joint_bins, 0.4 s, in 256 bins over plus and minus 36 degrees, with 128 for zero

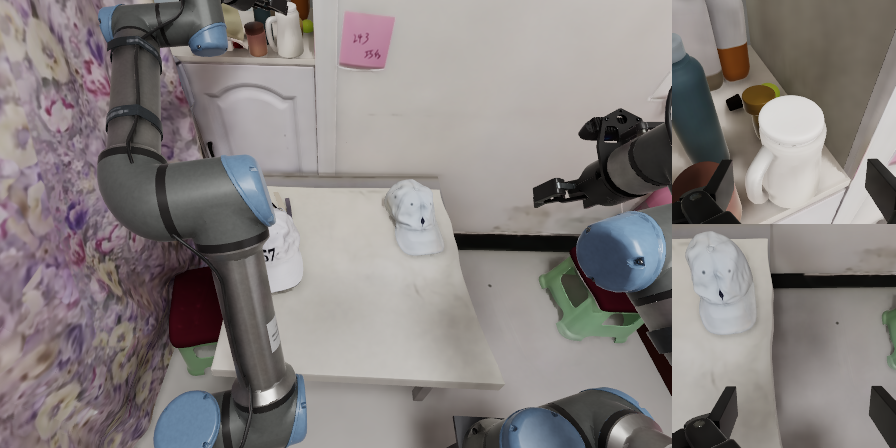R joints -72 -55 -112 -77 82 14, 374 -366 419, 47 -1 -88, 1 -100 2, 87. L joints -75 -124 -39 -54 57 22, 895 255 573, 78 -36 -51, -42 -91 0, 87. Camera -95 45 896, 64 3 -77, 5 -100 0

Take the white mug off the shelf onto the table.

128 128 128 128 128 128 254 124 80 194 106 113 138 254
